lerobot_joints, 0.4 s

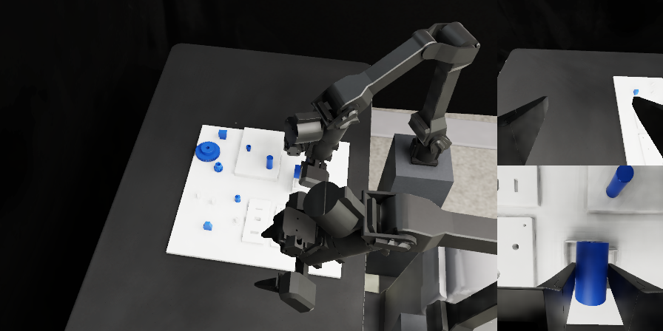R joints 28 92 60 -46 7 30, 289 -116 60, 24 -1 -97, -4 -100 0, 28. L joints 0 69 74 -44 1 -1, 352 249 284, 78 -1 -63, 0 -100 2, 86. Camera 321 694 1096, 8 -61 -79, -99 -13 0
{"right_j1.pos": 28.5, "right_j2.pos": 92.1, "right_j3.pos": 60.2, "right_j4.pos": -46.1, "right_j5.pos": 6.9, "right_j6.pos": 29.8, "right_grip.pos": 33, "left_j1.pos": 0.5, "left_j2.pos": 69.0, "left_j3.pos": 74.1, "left_j4.pos": -43.8, "left_j5.pos": 1.0, "left_j6.pos": -0.8, "left_grip.pos": 100}

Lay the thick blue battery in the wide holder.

{"right_j1.pos": 30.9, "right_j2.pos": 93.5, "right_j3.pos": 61.0, "right_j4.pos": -45.9, "right_j5.pos": 7.6, "right_j6.pos": 32.1, "right_grip.pos": 25, "left_j1.pos": 0.5, "left_j2.pos": 69.0, "left_j3.pos": 74.1, "left_j4.pos": -43.8, "left_j5.pos": 1.0, "left_j6.pos": -0.8, "left_grip.pos": 100}
